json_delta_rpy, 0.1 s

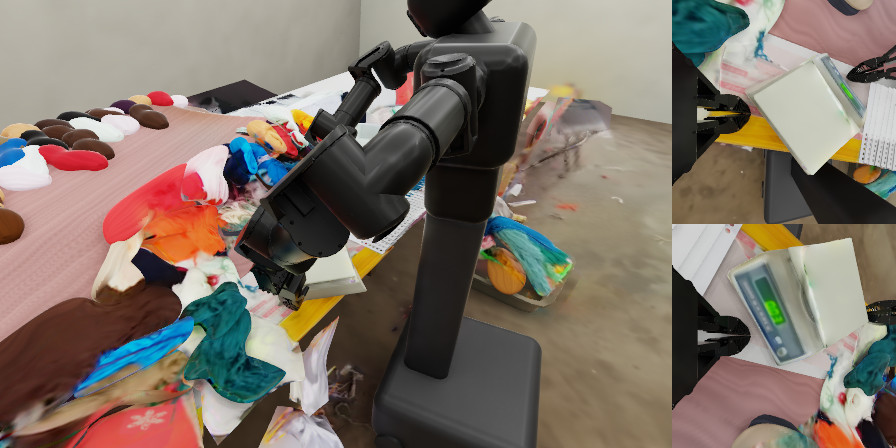R 386 47 21, -2 45 -89, 97 21 9, 0. L 271 324 37, 7 -37 -93, -100 -3 -6, 0. Camera -113 920 736, 35 -75 -56, -91 -42 0

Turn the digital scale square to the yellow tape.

{"right": {"position": {"x": -3.9, "y": 3.8, "z": -0.9}}, "left": {"position": {"x": 4.0, "y": -5.0, "z": -0.9}}}
